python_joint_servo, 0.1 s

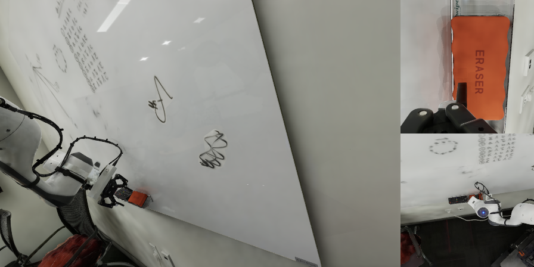R joints -1 32 13 -108 -59 149 0, 698 95 258, 42 -28 -87, -72 48 -50, 66. Camera -10 -501 614, 95 22 -23, 13 -93 -34
arm.servo_j([-0.014, 0.550, 0.218, -1.887, -1.027, 2.607, 0.005])
arm.gripper.move(0.066)

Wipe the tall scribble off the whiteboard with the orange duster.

arm.servo_j([-0.015, 0.543, 0.218, -1.899, -1.027, 2.610, 0.007])
arm.gripper.move(0.065)
